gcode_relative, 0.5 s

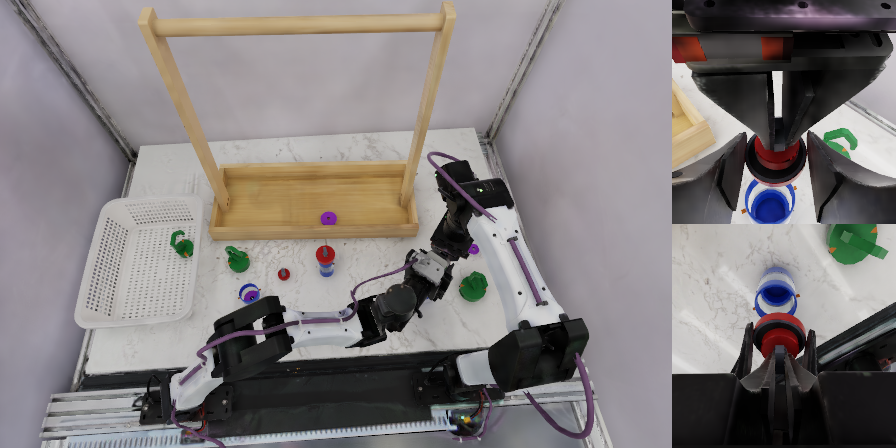R 244 -281 199, 19 -15 -97, -61 -79 0, 7. L 242 -278 176, 72 -69 3, -69 -72 4, 48. Camera -105 -36 965, 50 -2 -87, -6 -100 -1

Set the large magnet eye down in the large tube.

T1 G91 G1 X2.9 Y-0.7 Z3.4 A0.0 B-0.1 C-0.1 S0.0
T2 G91 G1 X-0.8 Y-2.0 Z8.9 A-1.5 B-0.4 C-0.3 S5.1
